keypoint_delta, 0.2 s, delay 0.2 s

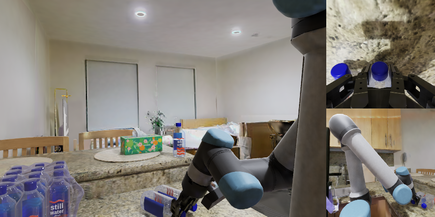R 45 323 601, -35 87 35, -71 0 -71, 32. Camera 357, 0 -2 100, 100 2 0

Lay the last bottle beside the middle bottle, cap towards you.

R500502500520500518481500479
